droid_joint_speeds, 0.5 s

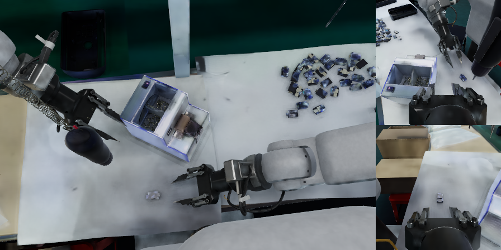R joints -139 -34 70 138 59 -9 -3, 200 43 42, -3 76 -64, 100 2 -1, 45. L joints 128 24 -96 -103 -51 1 82, 334 150 173, -32 -58 -75, -88 47 1, 37. Camera 121 23 879, 28 -3 -96, -12 -99 0

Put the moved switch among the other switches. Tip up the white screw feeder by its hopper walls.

[-0.06, -0.11, 0.07, -0.01, 0.05, -0.01, 0.08, 0.48, -0.16, 0.16, 0.16, 0.00, -0.03, -0.01, -0.06, 0.57]
